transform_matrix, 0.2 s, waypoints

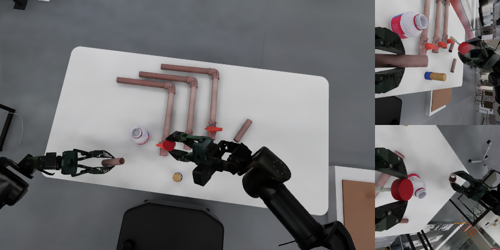R 446 35 179, 10 86 -50, 75 26 60, 42. L 359 239 113, 16 -89 -42, -98 -18 0, 25. Camera 358 -42 964, 20 3 -98, 14 -99 0
right matrix: -0.648 0.755 0.102 0.446 0.438 0.259 0.861 0.035 0.623 0.603 -0.498 0.179; gripper: 0.042
left matrix: 0.076 -0.984 0.160 0.359 -0.415 -0.177 -0.892 0.239 0.907 0.001 -0.422 0.113; gripper: 0.025

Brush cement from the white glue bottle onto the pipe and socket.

right matrix: -0.756 0.650 0.084 0.442 0.420 0.383 0.823 0.004 0.502 0.657 -0.562 0.168; gripper: 0.000
left gripper: 0.000
